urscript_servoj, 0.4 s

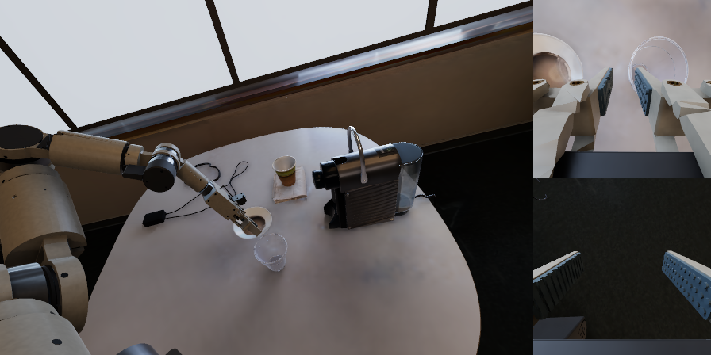R joints 118 -87 69 83 -11 -59 -155, 499 -457 -120, 52 -6 -85, -2 -100 6, 76. L joints -69 27 70 -122 -103 35 -13, 511 439 115, 20 -34 -92, -46 -86 22, 24. Base. Head 38 45. Camera 251 29 675, 51 57 -64, 57 -79 -25
servoj([2.0654, -1.5183, 1.2108, 1.4531, -0.1897, -1.0355, -2.7096]) # right
rq_move(0) # right
servoj([-1.2049, 0.4696, 1.2179, -2.1315, -1.7904, 0.6162, -0.2333]) # left
rq_move(175) # left
set_base([0.000, 0.000, 0.0000])
set_head([0.6640, 0.7800])

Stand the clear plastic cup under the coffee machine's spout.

servoj([-1.2103, 0.4563, 1.2164, -2.1434, -1.8072, 0.6238, -0.1970]) # left
rq_move(172) # left
set_base([0.000, 0.000, 0.0006])
set_head([0.6652, 0.7786])
